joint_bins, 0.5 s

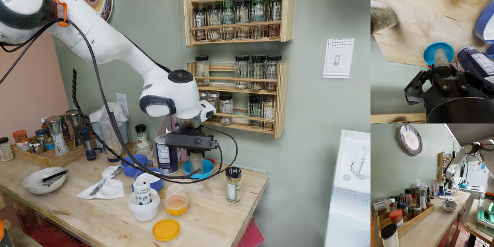R joints 12 25 -29 -119 60 152 -80, 626 -168 96, 40 14 -91, -27 96 2, 50. Camera -81 -607 528, 77 53 -35, 54 -84 -7

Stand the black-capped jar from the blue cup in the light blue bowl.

127 127 129 128 127 129 129 30
